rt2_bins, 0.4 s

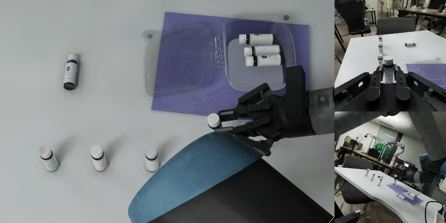R 595 -133 139, 9 89 -46, 100 -9 1, 22. Camera 150 -34 1007, 48 0 -88, 1 -100 0

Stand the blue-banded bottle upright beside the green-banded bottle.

0 123 130 91 140 128 127 254
